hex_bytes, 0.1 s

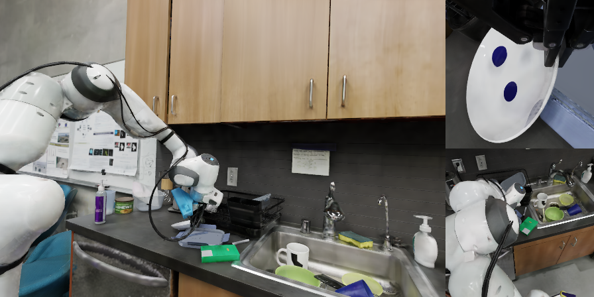R -120 328 942, -22 86 47, 50 51 -70, 5. Camera 504, 0 0 100, 100 -4 0

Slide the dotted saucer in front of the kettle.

7B57C97B3800800800FF6
